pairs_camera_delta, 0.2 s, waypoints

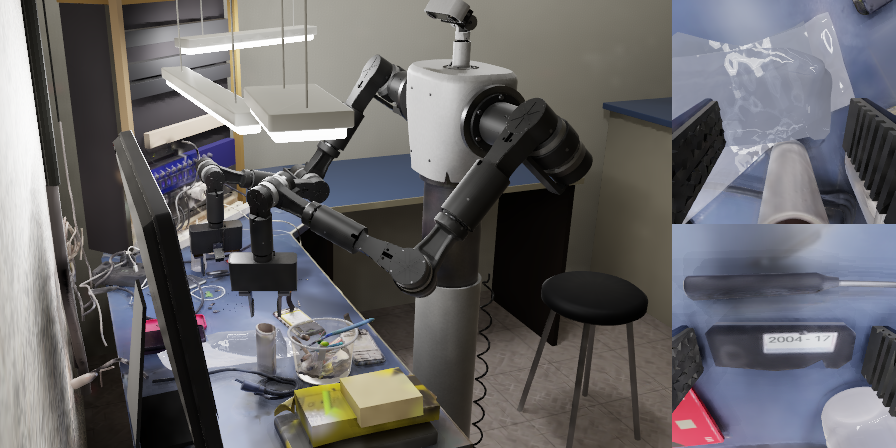R -343 129 2152, -5 89 45, -94 11 -32, 74. L -158 194 1684, 0 86 50, 100 0 0, 54. Camera 875, 0 -94 -34

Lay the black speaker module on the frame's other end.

R: position x=+0 y=+1 z=+0 rotation rx=+0.1 ry=+0.1 rz=-0.3 grip=-1 | L: position x=+0 y=+0 z=+0 rotation rx=+0.0 ry=+0.1 rz=+0.0 grip=-1
